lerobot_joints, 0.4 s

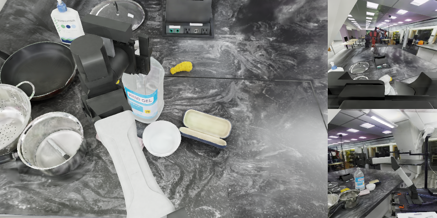R joints -5 126 123 -4 44 3, 603 -168 296, 65 -75 -8, -75 -66 3, 71. Camera 152 1 757, 47 -26 -84, -47 -88 1
{"j1.pos": -4.9, "j2.pos": 125.8, "j3.pos": 123.4, "j4.pos": -3.6, "j5.pos": 43.9, "j6.pos": 2.9, "grip.pos": 96}

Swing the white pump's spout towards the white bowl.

{"j1.pos": -3.5, "j2.pos": 126.3, "j3.pos": 123.6, "j4.pos": -3.5, "j5.pos": 51.5, "j6.pos": 3.6, "grip.pos": 97}
